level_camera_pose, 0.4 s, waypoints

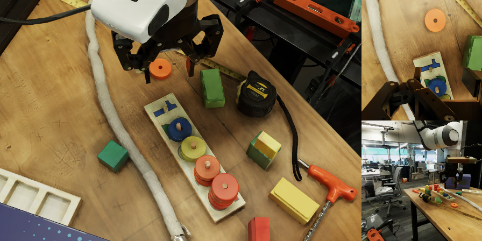R -9 470 327, 0 100 2, 98 -1 20, 56. Camera 560, 2 88 47, 100 -2 0
R498617332500600502598499520056

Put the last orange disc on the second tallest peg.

R494622347500600500600500505055
